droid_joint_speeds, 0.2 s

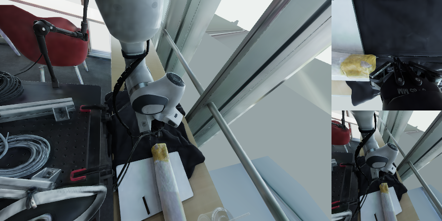R joints 3 42 1 -119 -4 164 2, 561 41 40, 0 0 -100, -8 100 0, 9. Camera 374 -249 580, 40 58 -71, 92 -24 32

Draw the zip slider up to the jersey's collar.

[0.26, 0.00, -0.02, 0.01, 0.02, -0.01, 0.22, 1.00]
